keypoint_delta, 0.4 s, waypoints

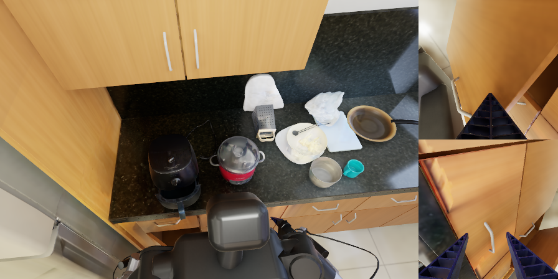R 277 1289 372, -30 62 73, -1 76 -65, 60. L -276 1524 275, 33 86 39, 9 -44 89, 0. Camera 1192, -2 82 57, 100 3 0

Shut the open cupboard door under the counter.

R499501499501495503501503498 L522506527495488523499494516
